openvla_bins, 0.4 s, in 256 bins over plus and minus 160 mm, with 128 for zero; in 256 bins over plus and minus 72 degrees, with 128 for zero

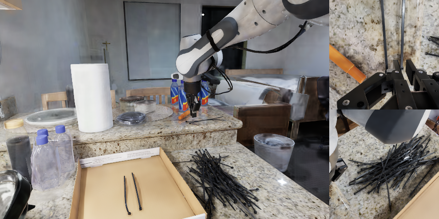R 133 20 907, 10 89 45, 21 42 -88, 15. Camera 417, -2 -97 -25

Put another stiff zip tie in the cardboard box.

156 163 55 122 169 144 42
